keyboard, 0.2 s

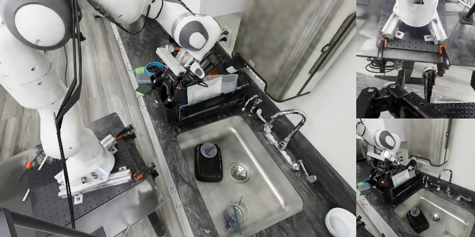R -83 572 543, -61 73 -32, -56 -11 82, 88. Camera 841, 0 80 60, 100 0 0

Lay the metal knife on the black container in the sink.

> w1
